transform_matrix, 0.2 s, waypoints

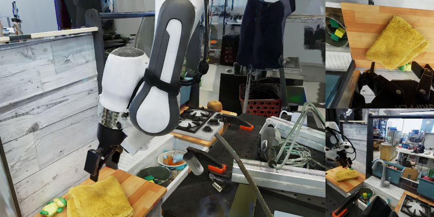R 553 253 219, 27 3 -96, -13 99 0, 89. Camera 80 676 646, 52 -77 -37, -83 -56 0
matrix: -0.955 -0.131 0.266 0.553 -0.126 0.991 0.034 0.253 -0.269 -0.001 -0.963 0.219; gripper: 0.089

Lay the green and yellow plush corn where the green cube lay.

matrix: -0.931 -0.131 0.340 0.581 -0.131 0.991 0.025 0.286 -0.340 -0.021 -0.940 0.202
